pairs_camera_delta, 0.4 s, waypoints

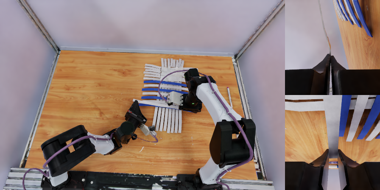R 260 75 826, 3 46 89, 14 -88 45, 14. L -30 42 820, 46 -69 56, -26 49 83, 1. Camera 855, 0 -41 -91

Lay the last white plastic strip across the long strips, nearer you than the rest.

R: position x=+23 y=+22 z=+15 rotation rx=-2.0 ry=-2.5 rz=+0.8 grip=-14 | L: position x=+4 y=+11 z=+20 rotation rx=-1.0 ry=+3.9 rz=-5.9 grip=-1
